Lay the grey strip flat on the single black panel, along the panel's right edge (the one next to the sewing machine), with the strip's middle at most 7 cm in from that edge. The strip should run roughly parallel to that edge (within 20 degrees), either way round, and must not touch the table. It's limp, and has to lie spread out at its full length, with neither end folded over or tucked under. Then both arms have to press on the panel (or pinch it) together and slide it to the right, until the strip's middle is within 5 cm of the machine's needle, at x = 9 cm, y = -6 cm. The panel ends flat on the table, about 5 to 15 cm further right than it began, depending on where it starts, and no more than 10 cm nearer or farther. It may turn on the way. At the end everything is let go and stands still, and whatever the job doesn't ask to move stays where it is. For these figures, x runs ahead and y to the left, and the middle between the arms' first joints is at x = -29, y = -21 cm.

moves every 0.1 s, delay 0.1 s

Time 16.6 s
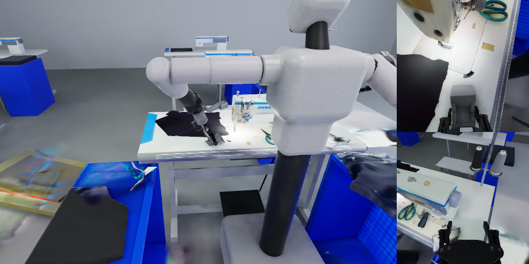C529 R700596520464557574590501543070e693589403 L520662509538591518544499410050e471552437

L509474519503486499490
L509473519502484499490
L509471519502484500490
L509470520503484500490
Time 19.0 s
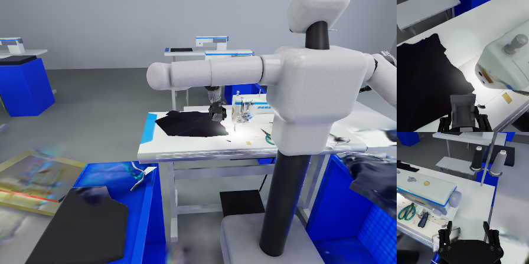C529 R700596520464557574590501543070e693589403 L527635526519591538589500455050e471554436

hold
hold
hold
Le503520492
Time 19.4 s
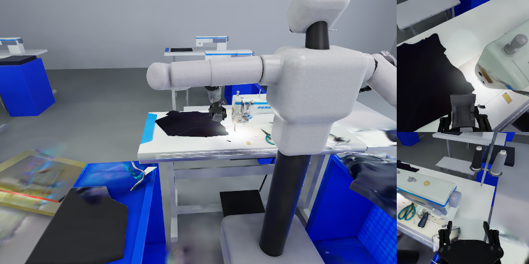C529 R700596520464557574590501543070e693589403 L527635525519591538589500455050e471555436

Le505534487
L504498502e507538487
L502499501e509537489
Le512541489
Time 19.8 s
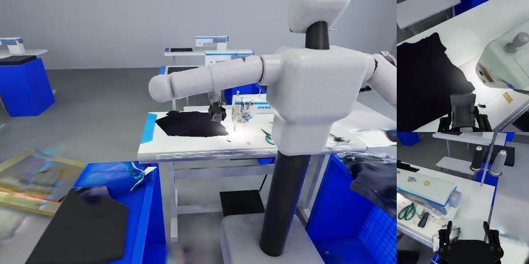C529 R700596520464557574590501543070e693589403 L527635525519591538589500455050e473564433

hold
L502500500
hold
hold
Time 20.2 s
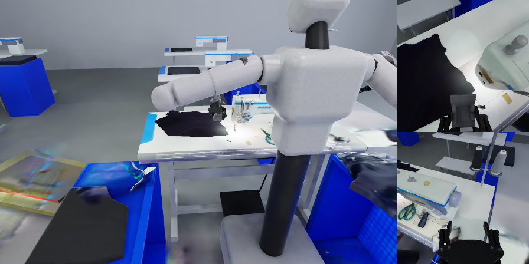C529 R700596520464557574590501543070e693589403 L527635526519590538589500455050e475570431

hold
hold
hold
hold
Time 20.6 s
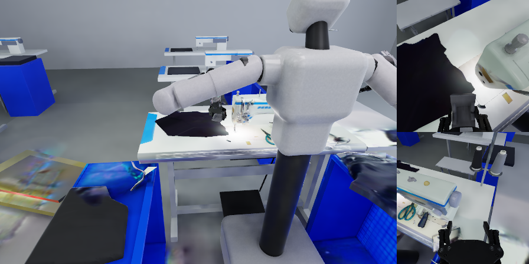C529 R700596520464557574590501543070e693589403 L527635525519591538589500455050e475573431

hold
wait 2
L500499514500497500490
L500499527500494500490
L500497536501492500490e504517533
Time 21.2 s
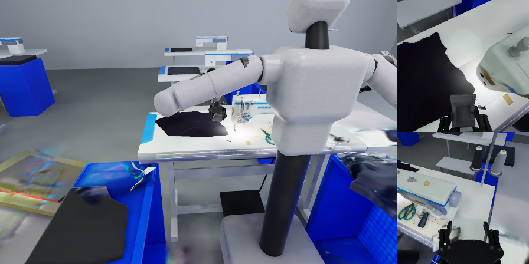C529 R700596520464557574590501543070e693589403 L527636528518591537591500458050e476575434

L501497536501492500490e503510534
L498497536501492501490
L500497537501492500490
L501497538501492500490e510511534
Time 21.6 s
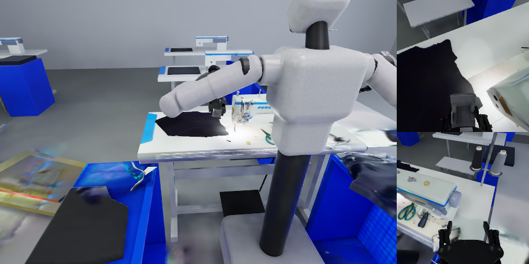C529 R700596520464557574590501543070e693589403 L527635541513591539595500469050e479582447

L500497538501492500490e510507535
L499498539501492500490
L500498539500491500490
L501499525500494500490e505495524
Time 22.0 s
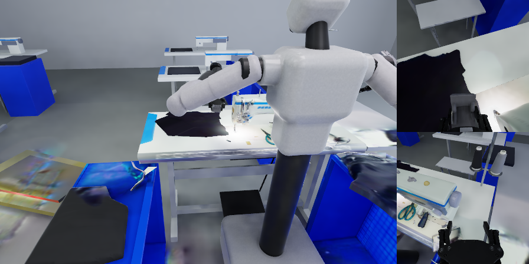C529 R700596520464557574590501543070e693589403 L527635556508591541598500480050e483586460

L501498525501494500490e503490523
L496500531500492501490
L499499526500494500490
L501500526500493500490
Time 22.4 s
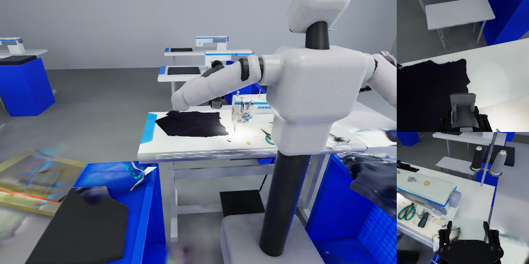C529 R700596520464557574590501543070e693589403 L527634567504591542599500489050e487585470

L498502532500491500490e511490529
L501502527500493500490e507485525
L497506506500495501490
L499513489500496500490
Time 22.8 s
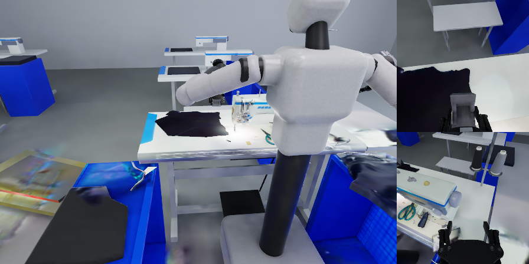C529 R700596520464557574590501543070e693589403 L528635577501590543600500499050e490583478

L499517473
L498515465e482492478
L498510473e485489484
L497512474
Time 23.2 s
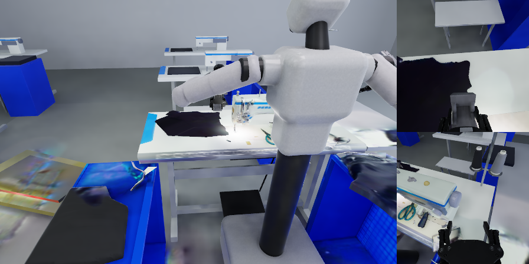C529 R700596520464557574590501543070e693589403 L528640568500590543600499501050e486582472

L498515470
L498516471
L498519473
L499521473
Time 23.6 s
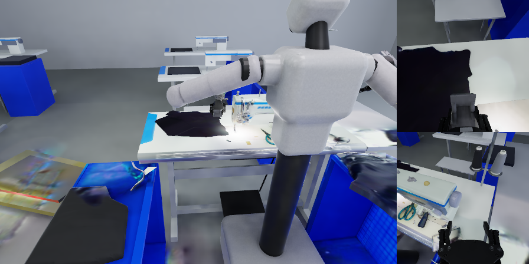C529 R700596520464557574590501543070e693589403 L528644558500590543600500501050e482581465

L499521475
L499520482
L498519487
L498518487
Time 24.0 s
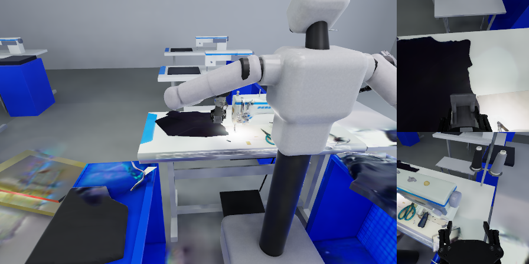C529 R700596520464557574590501543070e693589403 L528651551500590543600500501050e480580460

L498515489
L498509493
L498508495
L498508497
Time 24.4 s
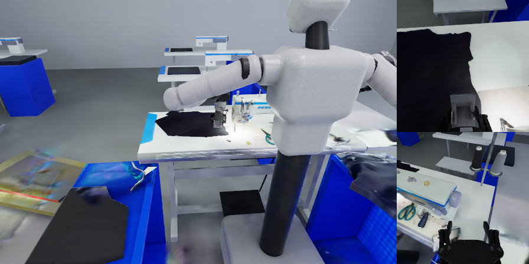C529 R700596520464557574590501543070e693589403 L528656548500590543600500501050e480581458

L498510496
L498510497
L499509497
L499509497
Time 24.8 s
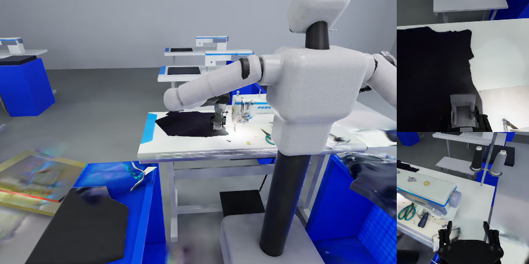C529 R700596520464557574590501543070e693589403 L528659547500590543600500501050e480582458

L499508497
L499505498499499500515
L499504498499499501515
L499502499499500501512
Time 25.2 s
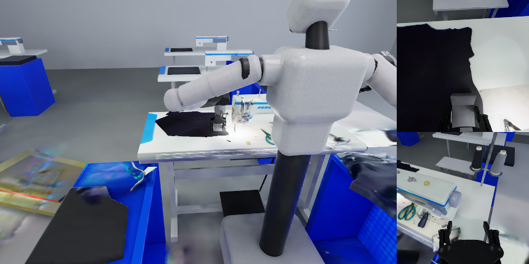C529 R700596520464557574590501543070e693589403 L528660547500591542600500501057e481582458

L499502499
hold
hold
hold
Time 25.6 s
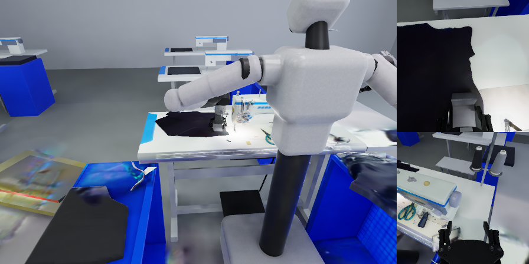C529 R700596520464557574590501543070e693589403 L528661546499591542600500501063e481582458

hold
hold
hold
hold
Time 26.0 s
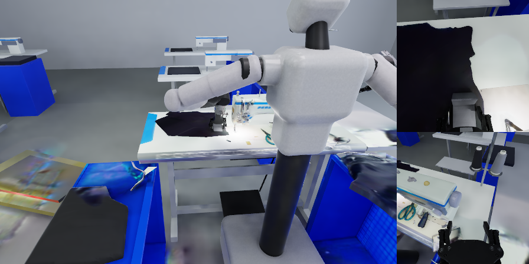C529 R700596520464557574590501543070e693589403 L528661546499591542600500501063e481582458

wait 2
L500499497
L500498495
L500499494500500500496
L500500494
L500500496
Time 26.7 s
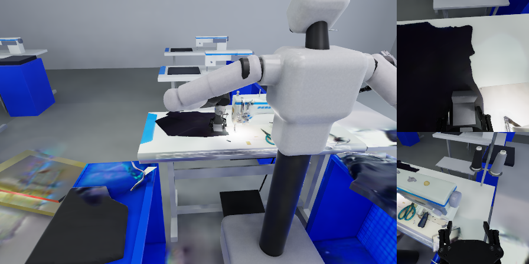C529 R700596520464557574590501543070e693589403 L528661545499591542600500501062e480582457

hold
hold
hold
hold
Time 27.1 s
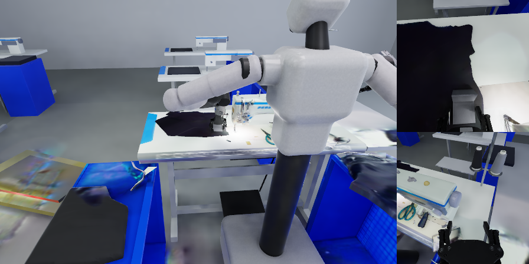C529 R700596520464557574590501543070e693589403 L528661544499591542600500501061e480581457

L500501500
hold
L500502500
L500503500
L500503500
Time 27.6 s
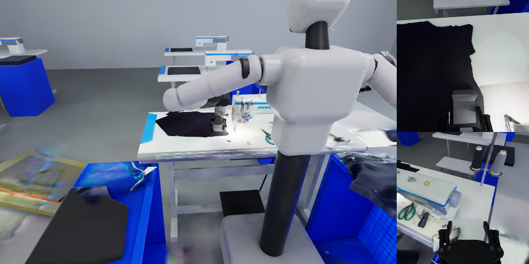C529 R700596520464557574590501543070e693589403 L528661544499591542600501501061e480582457

L501503500
L501503500
L502503500
L500500500
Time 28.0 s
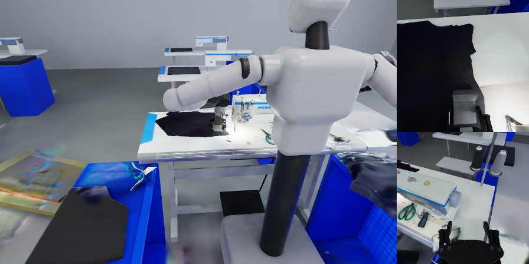C529 R700596520464557574590501543070e693589403 L528661544499591542600501502061e480582457

hold
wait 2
L500500500500500500478
L500500500500500500478
L501501500500500500485
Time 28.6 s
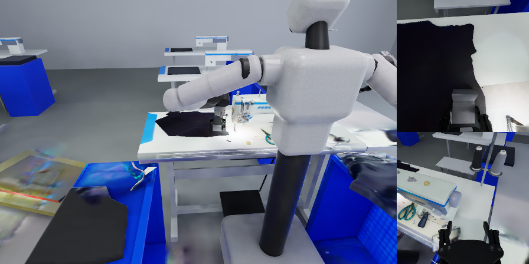C529 R700596520464557574590501543070e693589403 L527661544499591542600501502052e480582457

L501501500500500500488
L501501500500500500488
L501501500500500500488
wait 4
L500491501
L500482503
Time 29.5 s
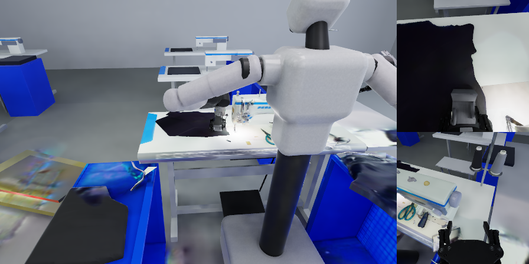C529 R700596520464557574590501543070e693589403 L528661544499591542600501502051e480581457

L498474506
L496470509
L496467509
L497465510
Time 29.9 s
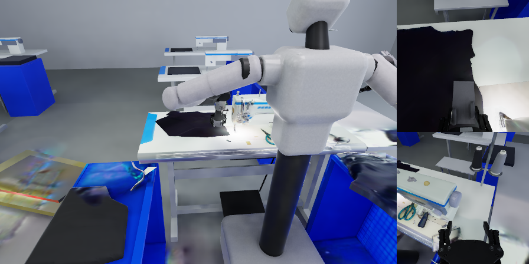C529 R700596520464557574590501543070e693589403 L528653545499591540600500502051e479579458

L497463515
L497462520
L498466530
L499471537
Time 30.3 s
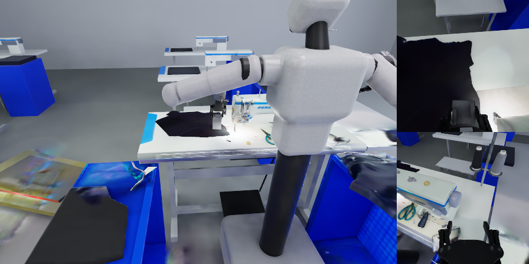C529 R700596520464557574590501543070e693589403 L527641550499592540600501501051e479577461

L500479540
L500486541
L500492529
L501495526
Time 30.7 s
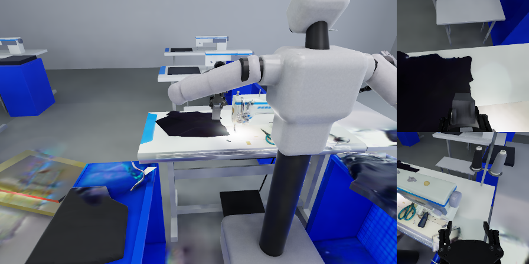C529 R700596520464557574590501543070e693589403 L528635564499591541600501501051e484579471

L500497526e507492518
L501496526e506490518
L498495518
L500496514
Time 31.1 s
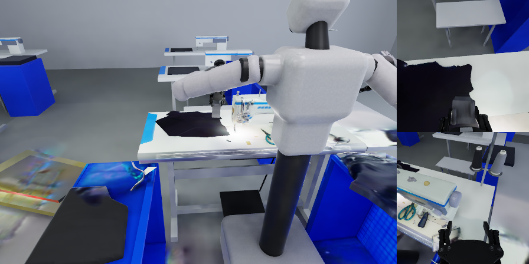C529 R700596520464557574590501543070e693589403 L528635572499591541600501502051e487578478

L500497513
L500497513e502492508
L500497511e500490507
L498496510
